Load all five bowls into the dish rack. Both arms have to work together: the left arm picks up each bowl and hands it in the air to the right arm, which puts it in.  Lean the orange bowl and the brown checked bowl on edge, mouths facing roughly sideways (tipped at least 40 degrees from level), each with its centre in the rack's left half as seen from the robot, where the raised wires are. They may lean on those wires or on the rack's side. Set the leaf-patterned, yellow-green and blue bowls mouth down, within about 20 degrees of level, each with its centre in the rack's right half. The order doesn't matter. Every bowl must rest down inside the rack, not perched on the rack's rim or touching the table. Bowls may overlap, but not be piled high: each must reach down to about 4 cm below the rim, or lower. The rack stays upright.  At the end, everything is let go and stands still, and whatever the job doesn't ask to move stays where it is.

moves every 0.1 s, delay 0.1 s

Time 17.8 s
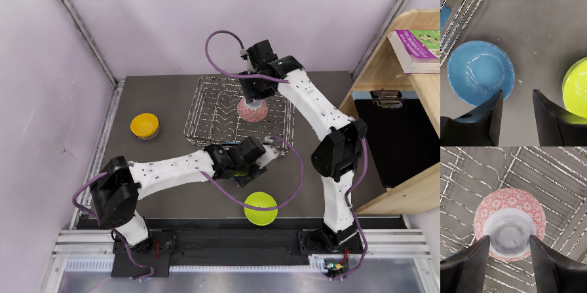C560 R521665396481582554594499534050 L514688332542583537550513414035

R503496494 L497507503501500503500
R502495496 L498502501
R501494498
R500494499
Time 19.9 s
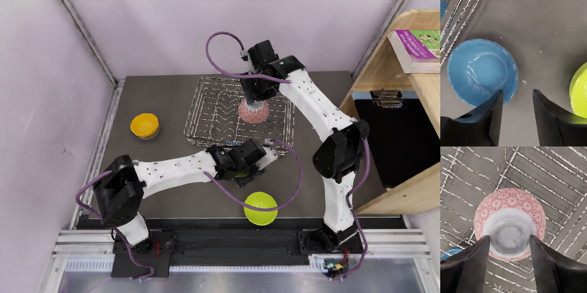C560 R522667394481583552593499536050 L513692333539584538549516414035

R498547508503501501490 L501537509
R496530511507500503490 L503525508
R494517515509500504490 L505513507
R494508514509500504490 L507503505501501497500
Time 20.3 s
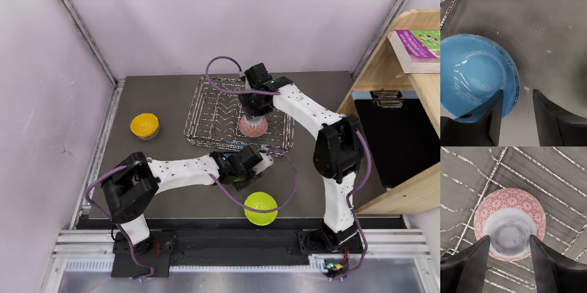C560 R522686393483586548593498536050 L511702334537585538549516415035

R495504512507501503490 L506501505
R498500508505501502490 L503503503500501499465
R500500505503501501490 L501503502499501500465
R501500502 L500504502499501501479
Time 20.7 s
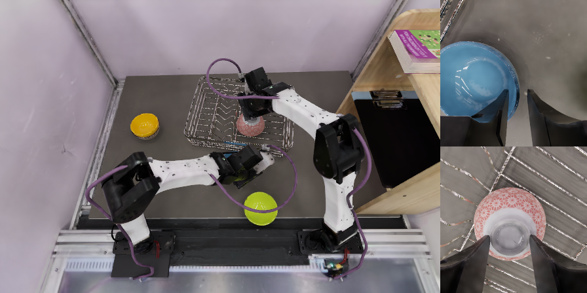C560 R521689396481582553593499535050 L512702335539584539550516415014

L500504501499501501494
R502500500 L500504501499501501494
R502501500 L500504500499500501494
R502501500501500500522 L497492488
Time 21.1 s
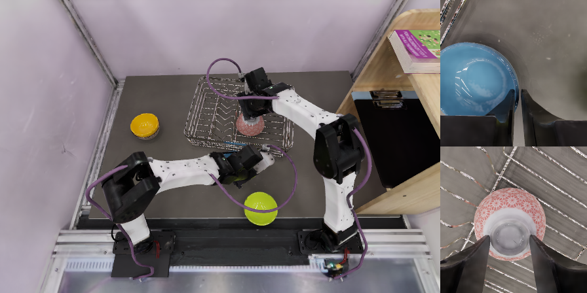C560 R521689396480582554593499535049 L513702335539583539549517414006

R502500500501500500522 L494480475498500500494
R503483494502500500520 L488465471494496493494
R505465487503500500500 L481451469490491485494
R508455471507500502500 L478442478487486477494
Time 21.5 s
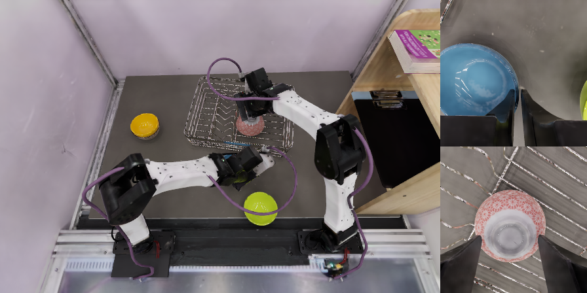C560 R520687396479580556594500535070 L511700331540585536549513414006

R511454457509500503500 L479440486486483472494
R513462446510500503500 L480446494484481470494
R507465449513500504500 L482452495482482471494
R504469453514500505500 L488454497481484470494
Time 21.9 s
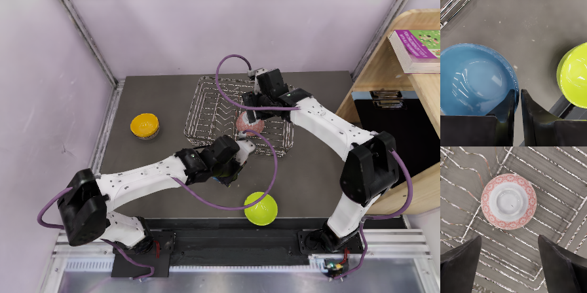C560 R525671383476573564593499536070 L504684329554577535564489424006

R505471455514501506500 L493452501481485469494
R506471456514501506506 L497452504482485468494
R506470456514502506506 L500450507483485467494
R504471455515502506505 L504448510484486466494
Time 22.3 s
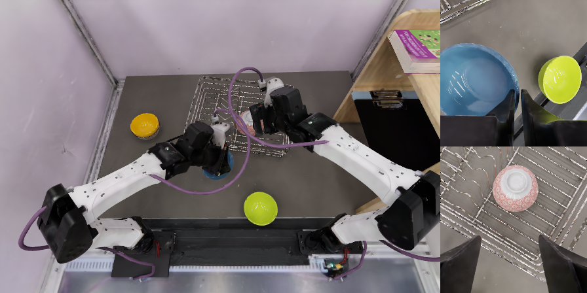C560 R528660367470559575593499537074 L499674333566567533571460442006

R502473454515502506500 L505444514485486464494
R496478454516503506500 L506442517486486464494
R492480455517504506500 L506441517486486464494
R481487459518505507500 L507439519487486464494
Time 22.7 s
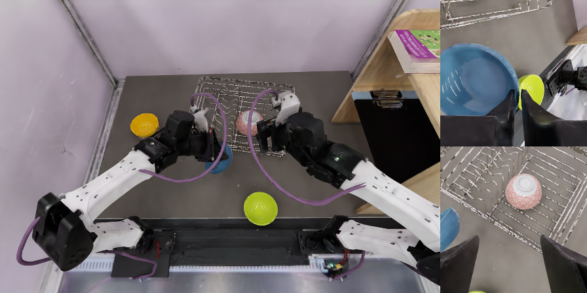C560 R527648350463540584592500540076 L497664340576554537565433465006

R475492464519506507500 L507437520487485463494
R466500474519507507500 L506437522488485463494
R461503482520509507500 L506436523488485463494
R462505493518509507500 L505441521490487467494
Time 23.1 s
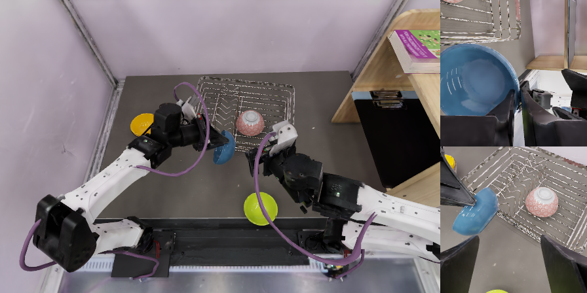C560 R517645335457520588590500544076 L498653348581537545547413487006

R464506499515509506500 L504447518492489471494
R474503503511508505500 L504458513494492477494
R480499504509506505500 L503465509496494482494
R488500502506503502500 L502472505499496487494
